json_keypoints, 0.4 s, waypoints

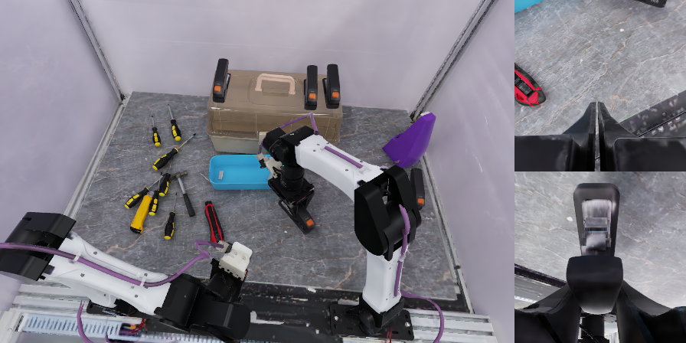R 260 -111 95, -4 -4 -100, 64 -77 0, 29. L 91 23 118, 84 -38 -38, -42 -91 -2, 0. Camera -127 -19 854, 55 3 -83, 7 -100 1
{"right": {"points": [264.8, -107.0, 214.5, 244.6, -92.5, 94.5, 275.9, -130.2, 94.7]}, "left": {"points": [-10.0, 69.6, 163.7, 86.8, 14.4, 118.1, 95.3, 32.5, 118.4]}}

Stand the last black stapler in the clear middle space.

{"right": {"points": [231.5, -78.9, 221.3, 229.3, -69.4, 101.3, 231.8, -89.2, 101.3]}, "left": {"points": [-9.9, 69.6, 163.8, 86.9, 14.4, 118.2, 95.3, 32.5, 118.5]}}
